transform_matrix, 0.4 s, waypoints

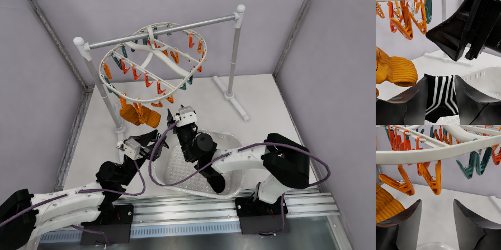R 289 9 306, 92 26 28, 27 -96 2, 41. L 213 79 261, 73 -60 33, -63 -78 -3, 37. Camera -174 -26 881, 56 -1 -83, -5 -100 -3
right matrix: -0.277 0.265 0.924 0.289 -0.057 -0.964 0.260 0.009 0.959 0.019 0.282 0.306; gripper: 0.041
left matrix: -0.277 -0.630 0.726 0.213 0.188 -0.776 -0.602 0.079 0.942 -0.031 0.333 0.261; gripper: 0.037

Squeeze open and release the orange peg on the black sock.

right matrix: -0.301 0.290 0.908 0.287 -0.075 -0.957 0.281 0.013 0.951 0.017 0.309 0.314
left matrix: -0.277 -0.630 0.726 0.212 0.212 -0.777 -0.593 0.079 0.937 -0.011 0.349 0.268; gripper: 0.000
